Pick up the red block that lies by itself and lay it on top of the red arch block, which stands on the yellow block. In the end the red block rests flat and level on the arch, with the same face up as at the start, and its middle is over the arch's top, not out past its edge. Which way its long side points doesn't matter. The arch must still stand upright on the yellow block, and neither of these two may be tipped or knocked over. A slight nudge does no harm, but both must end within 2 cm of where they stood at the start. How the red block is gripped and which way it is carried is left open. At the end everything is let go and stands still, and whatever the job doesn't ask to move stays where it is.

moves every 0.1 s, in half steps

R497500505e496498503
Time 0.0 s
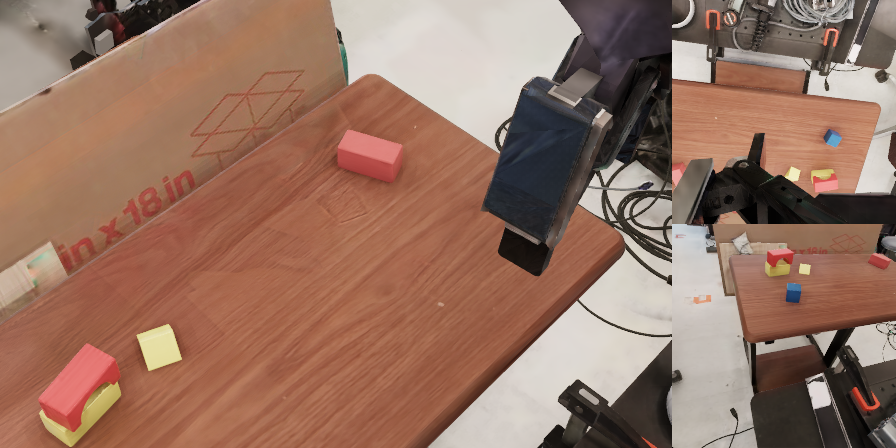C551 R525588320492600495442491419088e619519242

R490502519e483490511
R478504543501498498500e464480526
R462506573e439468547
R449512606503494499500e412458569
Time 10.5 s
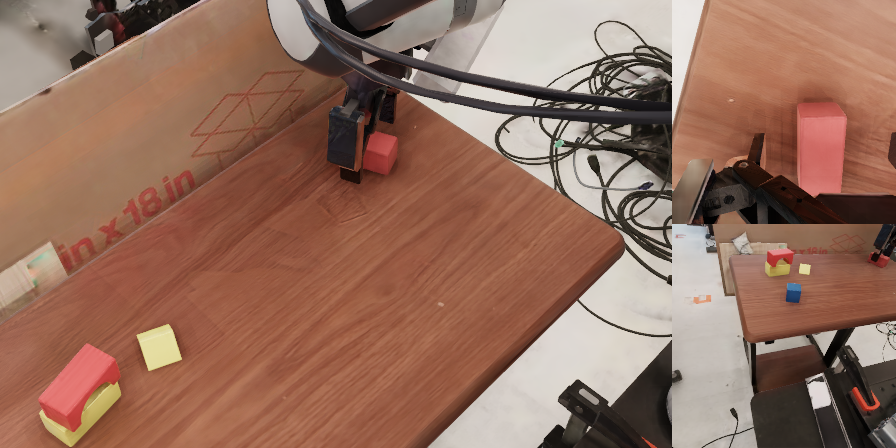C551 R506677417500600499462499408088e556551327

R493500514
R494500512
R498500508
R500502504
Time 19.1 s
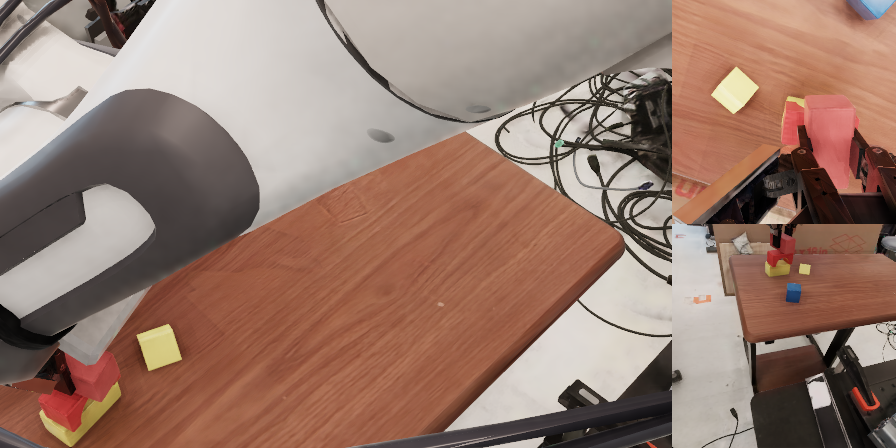C551 R448661344500600500462500408030e538536294

R494506503
R494504503
R492500503
R494498503
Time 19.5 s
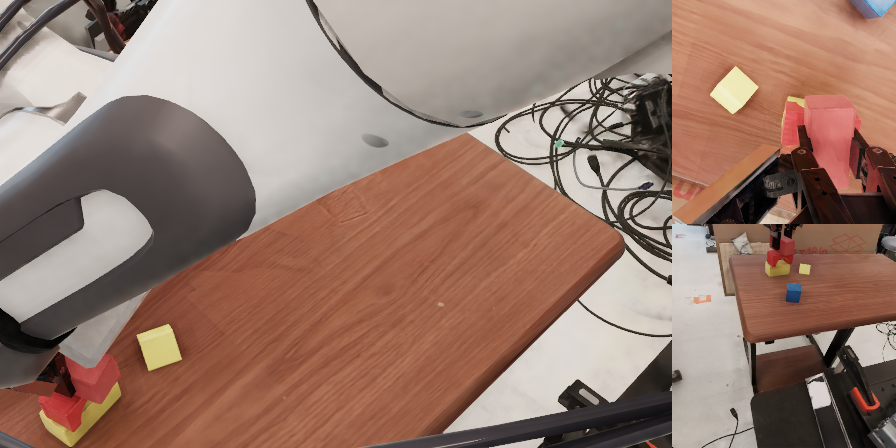C551 R448662345500600500462500407030e538537294

R495498502
hold
hold
hold
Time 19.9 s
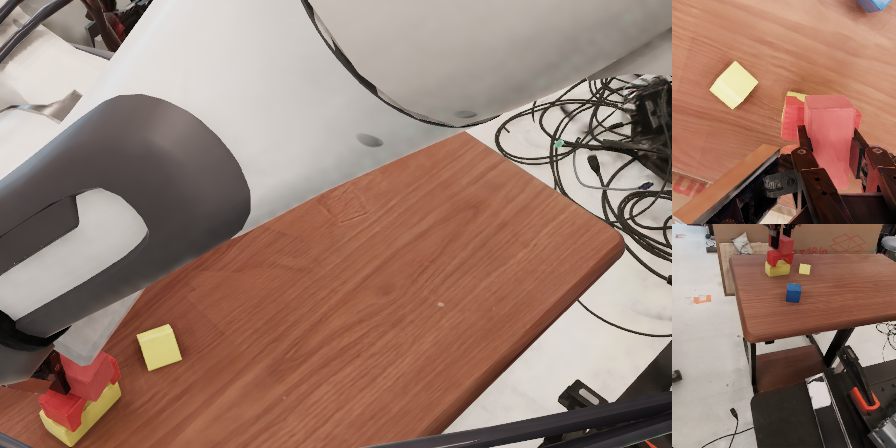C551 R447662345500600500462500407030e538537294

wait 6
R503500499
R503502499
R503504499500502500540
R502504501500502500540
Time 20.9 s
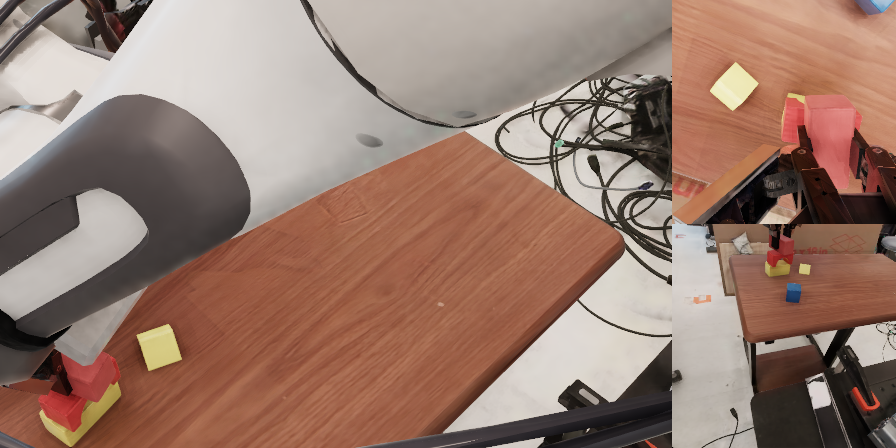C551 R447662345500600500463500407034e538537295

R500504500500502500540
R500504500500502500540
R501484498500500500540
R500462500500500500532
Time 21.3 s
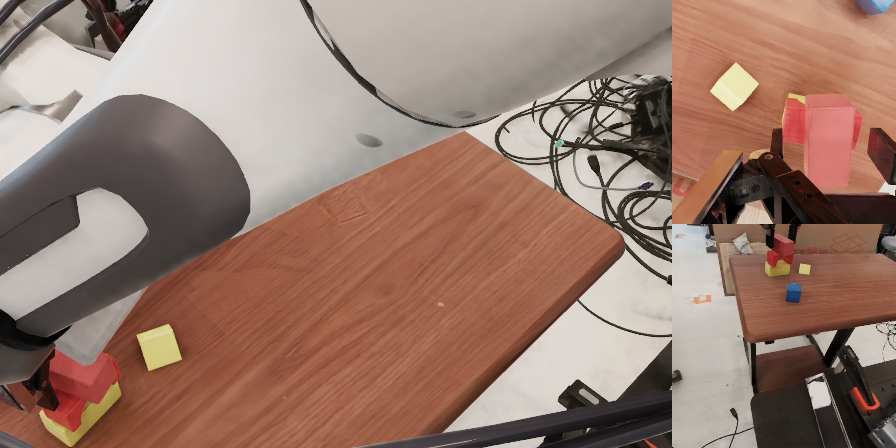C551 R447662345500600500463500407069e538537294

R501416498500500500523
R504372497500500500514
R506386497500500500505
R510416494
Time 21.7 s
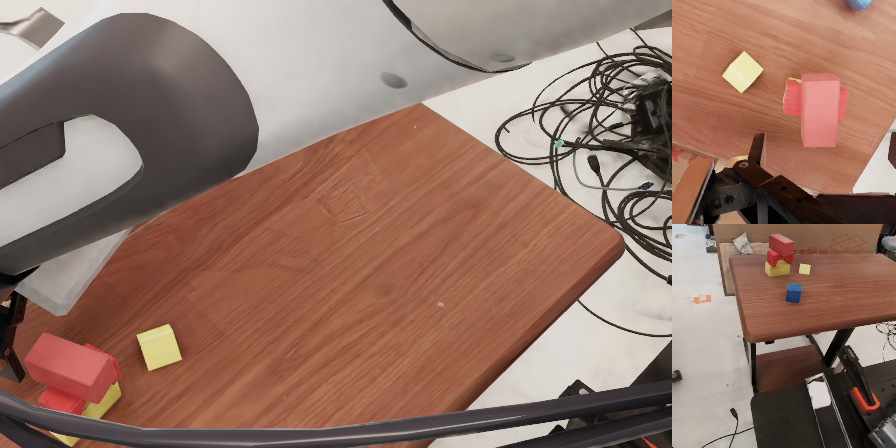C551 R446651346500600500462500407088e540534293

R513460493
R513490493
R511502492
R511504492
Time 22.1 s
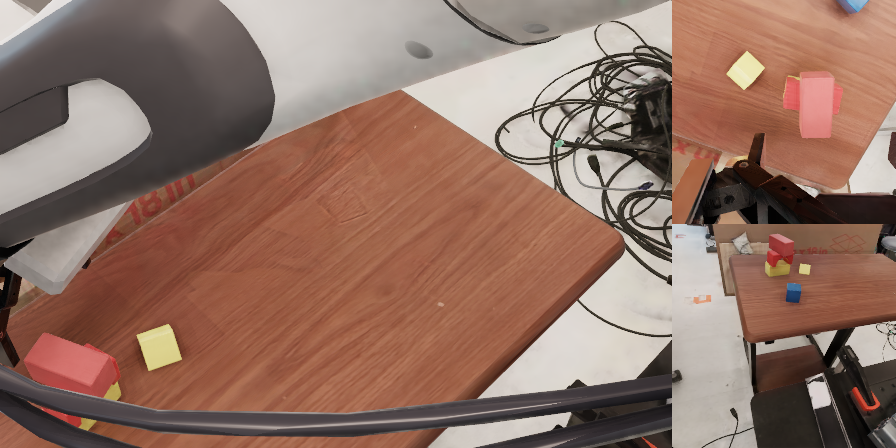C551 R446646345500600500462500407088e542532292

R510502494
R507500495
R505496496
R501494498
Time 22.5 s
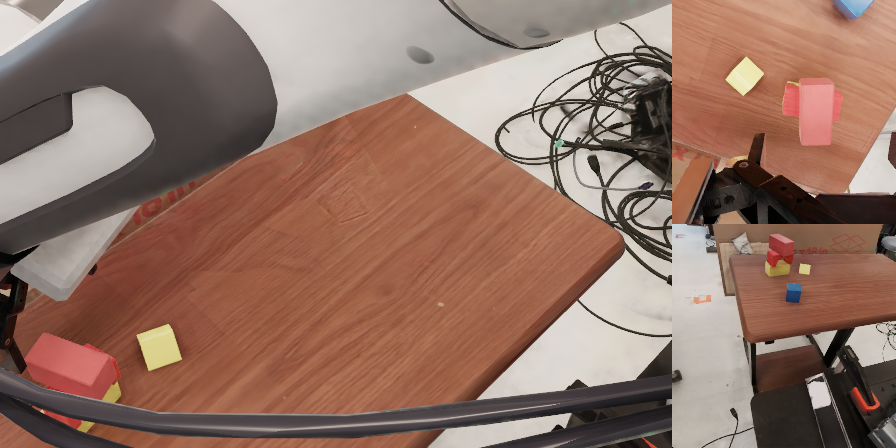C551 R447647345501600499462500407088e542532292

R501492498
R501494498
R501496498
hold
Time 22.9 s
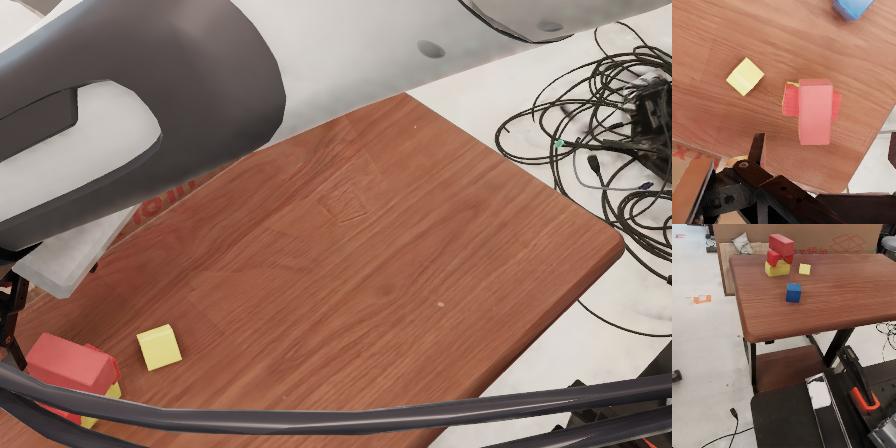C551 R448646345501600499463500407088e543531292

hold
R497502501
R495502502
R496502503
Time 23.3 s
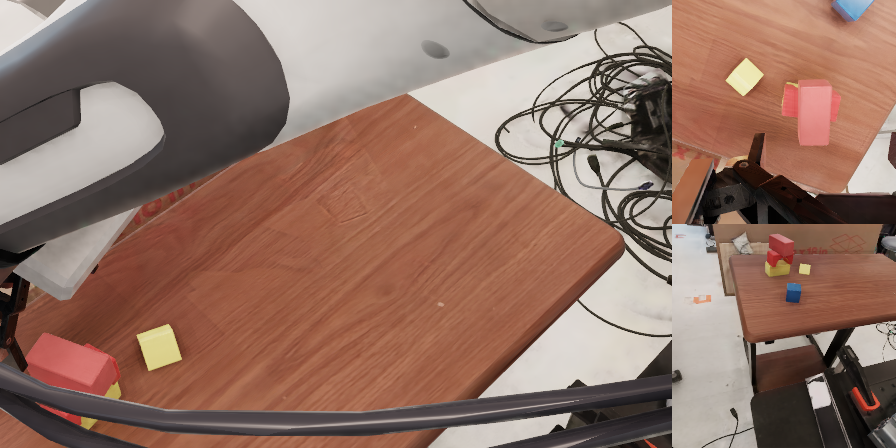C551 R448646344500600500463500407088e543531292

R496502503
hold
hold
hold
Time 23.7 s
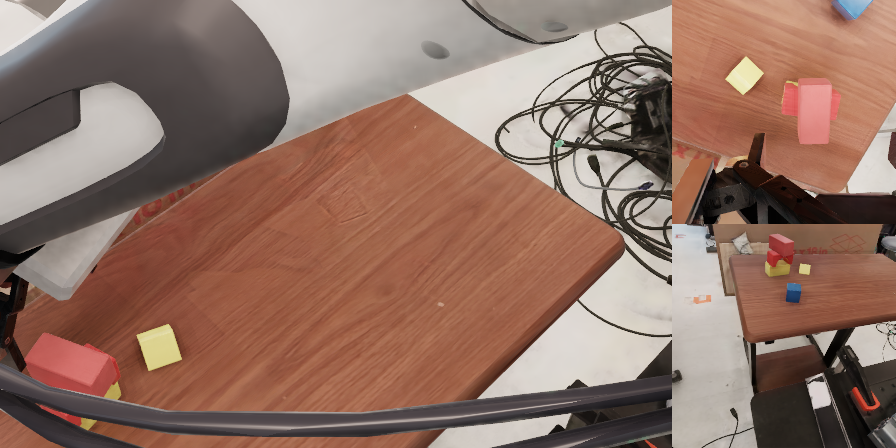C551 R447646345500600500463500407088e543531292

hold
hold
hold
hold
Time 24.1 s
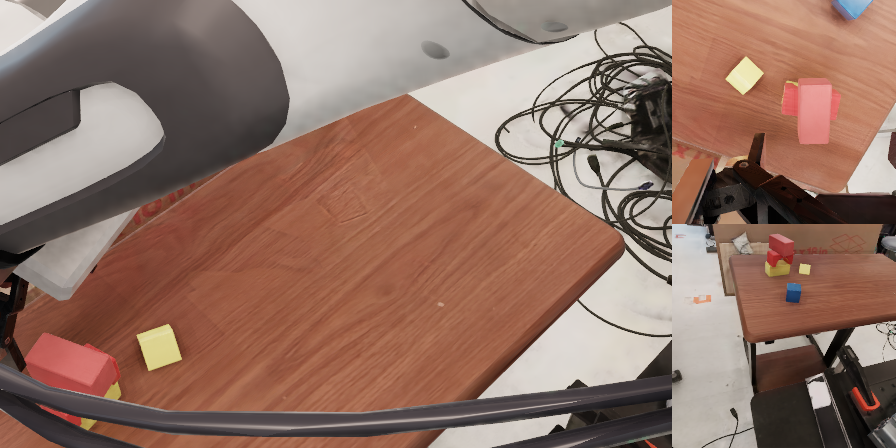C551 R447646345500600500463500407088e543531292

hold
hold
hold
hold
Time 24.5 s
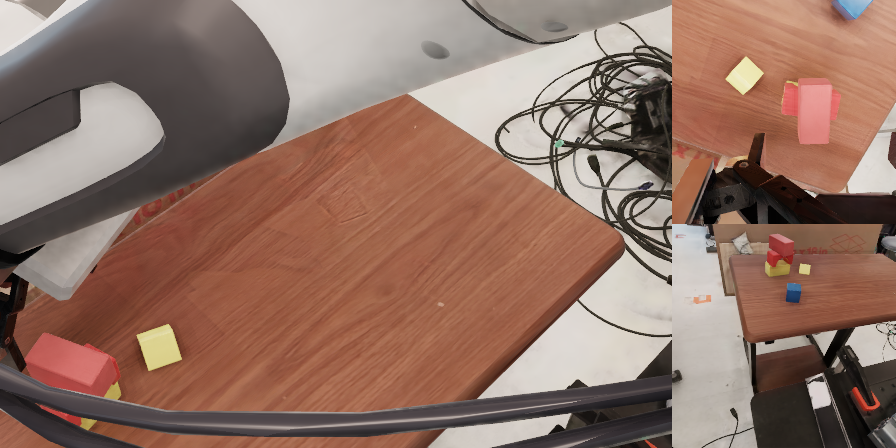C551 R447646345500600500463500407088e543531292

done
